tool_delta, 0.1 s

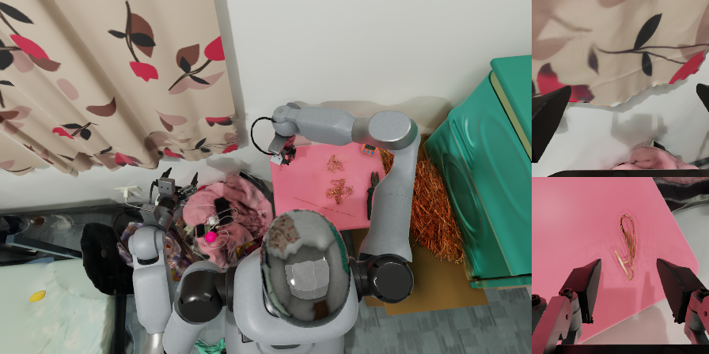R 54 1133 549, 0 100 1, -87 0 49, 48. L -305 965 427, 20 29 94, 98 -4 -20, 98. Camera 1177, -2 92 38, 100 2 0

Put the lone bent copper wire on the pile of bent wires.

R500497521501500501501
